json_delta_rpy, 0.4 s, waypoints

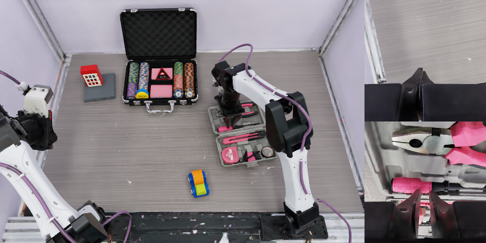R 361 -134 40, 2 0 -100, 24 -97 1, 12. L 201 390 275, 66 -10 -75, -16 -99 -1, 0. Camera -156 19 971, 49 2 -87, 0 -100 -2

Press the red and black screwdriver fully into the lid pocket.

{"right": {"position": {"x": 1.9, "y": -2.6, "z": 16.5}, "rotation": {"roll": 0.1, "pitch": 0.4, "yaw": 0.0}}, "left": {"rotation": {"roll": 0.0, "pitch": -0.1, "yaw": -0.1}}}
